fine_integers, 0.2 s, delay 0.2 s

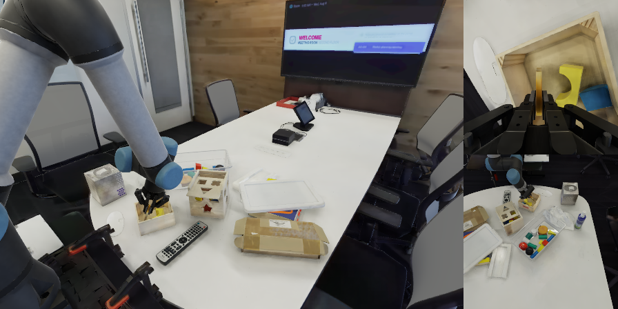R 396 192 69, -27 26 -93, 66 -65 -37, 8. Camera 65 -487 651, 70 55 -46, 62 -79 -1
39624,19194,6894,-25627,-10769,2054,775

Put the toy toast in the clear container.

40471,19407,10038,-25618,-10755,2056,8
